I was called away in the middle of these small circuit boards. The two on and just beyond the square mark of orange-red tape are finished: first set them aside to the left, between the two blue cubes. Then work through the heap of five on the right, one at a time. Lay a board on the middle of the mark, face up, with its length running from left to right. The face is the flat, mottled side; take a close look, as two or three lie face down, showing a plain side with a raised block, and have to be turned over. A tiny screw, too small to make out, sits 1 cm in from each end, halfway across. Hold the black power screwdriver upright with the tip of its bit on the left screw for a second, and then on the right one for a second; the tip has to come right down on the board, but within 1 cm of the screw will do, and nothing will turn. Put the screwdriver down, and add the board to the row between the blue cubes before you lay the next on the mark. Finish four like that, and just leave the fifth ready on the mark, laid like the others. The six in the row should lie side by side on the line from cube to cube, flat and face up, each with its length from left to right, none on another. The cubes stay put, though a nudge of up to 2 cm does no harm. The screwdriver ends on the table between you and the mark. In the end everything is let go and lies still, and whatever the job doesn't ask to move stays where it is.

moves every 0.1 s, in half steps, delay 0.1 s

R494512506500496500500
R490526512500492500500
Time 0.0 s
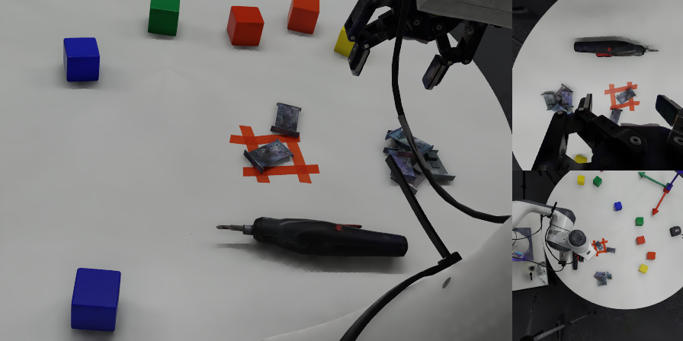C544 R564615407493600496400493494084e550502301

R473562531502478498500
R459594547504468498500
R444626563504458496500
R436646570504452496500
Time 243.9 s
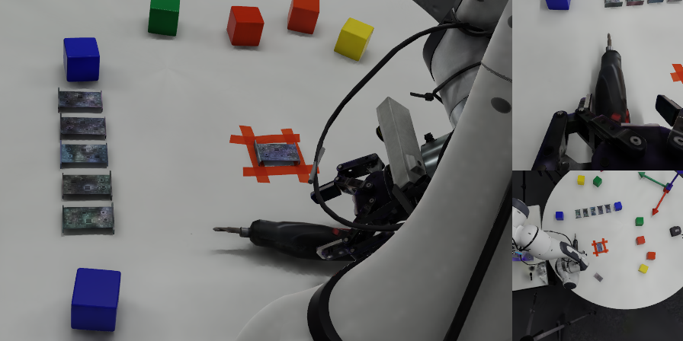C544 R553665394428570499496497600084e560520340

R479466539523432477500
R474492559531416469500
R478514573535406465500
R480522580539402463500
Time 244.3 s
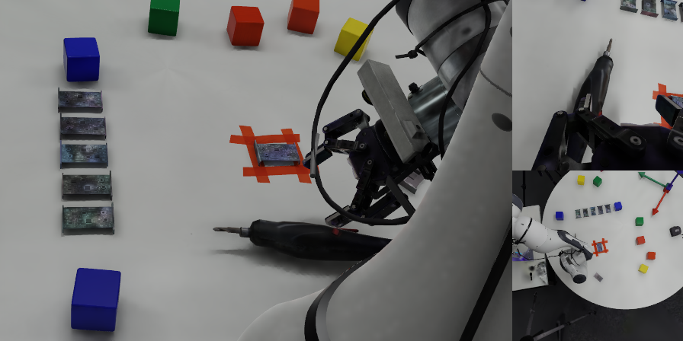C544 R551658401439579488463486592084e555517337

R486530582539400463500
R490532582539398463500
R492534584537398463500
R494532586537398463500
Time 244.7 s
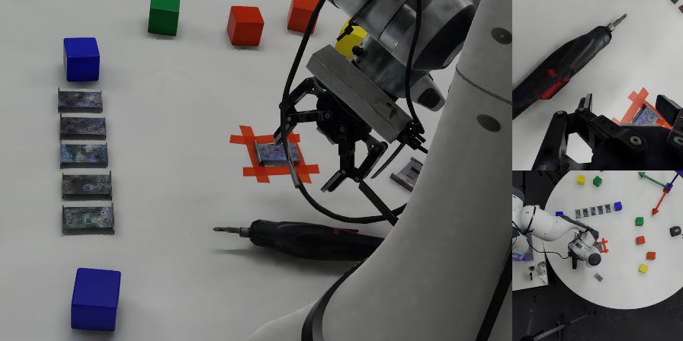C544 R547661415468593483417481552084e548519341

R492530586537400463500
R492530586537402463500
R494534572531416469500
R494538560525430475500
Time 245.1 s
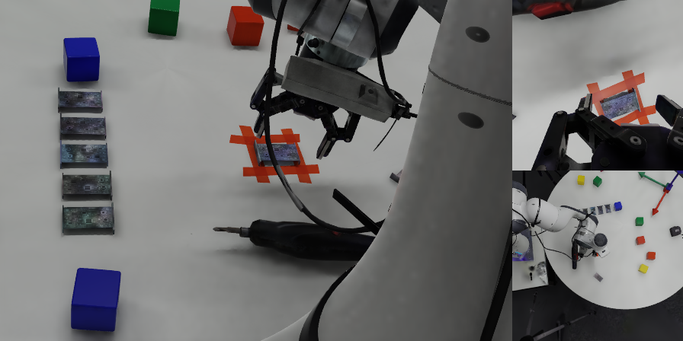C544 R546664426489599492401490510084e543521344

R501546538514452482500
R505550524508470488500
R506544514502482492500
R506536510500488496500
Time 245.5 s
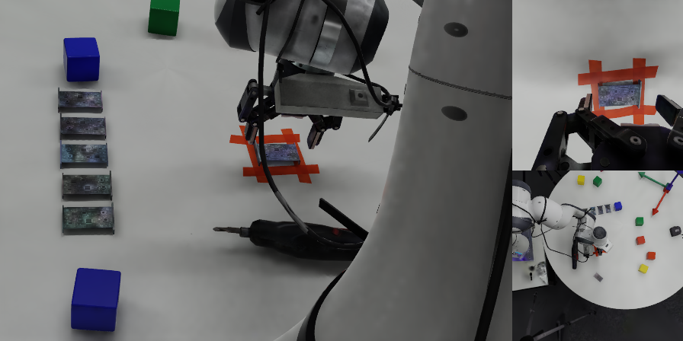C544 R545669432498600499401498487084e540524347

R502522508500492496500
R502512508500494496500
R500506508500494498500
R500504506500494498500
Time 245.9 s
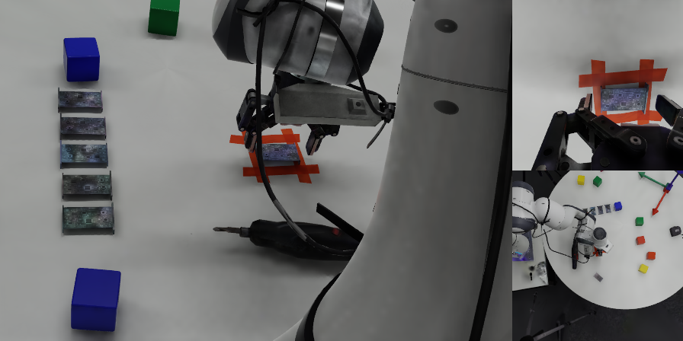C544 R545673432499600500401499486084e540526349

R500504506500494498500
R500504504500494498500
R500504504
R500504502
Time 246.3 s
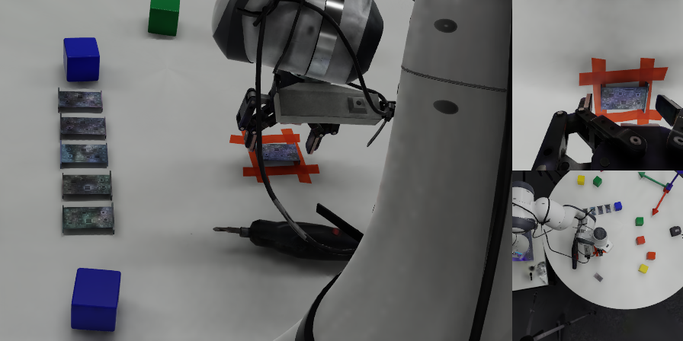C544 R545673433499600500401499484084e540527349

hold
hold
hold
hold
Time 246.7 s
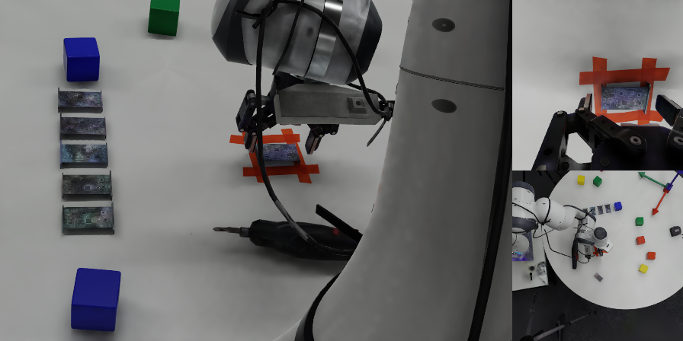C544 R545673433500600500402500483084e540527350

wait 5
R500502500
R500504500
R498508500
R498508500
R498508500
R498506500500502500460
R500504500500502500460
R500502500500502500460
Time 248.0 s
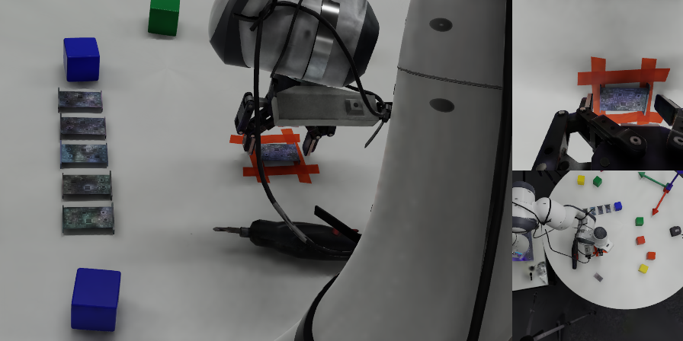C544 R545674433500600500402500482078e539527350

R500502502500502500460
R500500502500502500460
R500502500500502500460
R500502500500502500460
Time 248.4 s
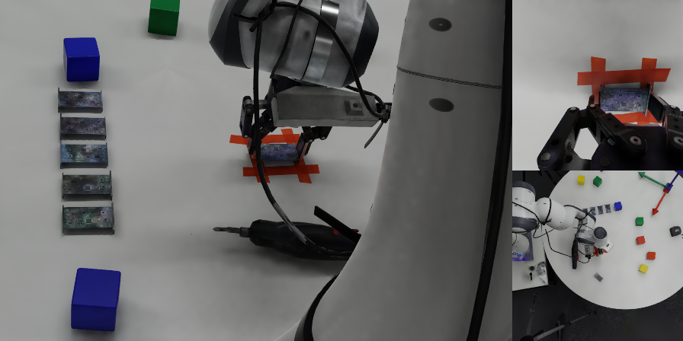C544 R545674433500600500402500482064e539528350

hold
hold
hold
hold
